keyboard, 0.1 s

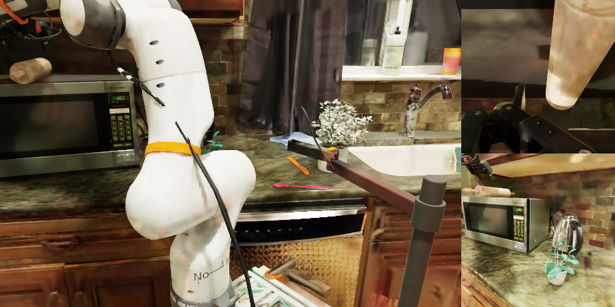R -613 29 1078, -18 70 69, -97 0 -25, 87. Camera 435, 0 32 95, 100 0 0

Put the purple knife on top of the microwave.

> d15 f2 s2 e2 x5
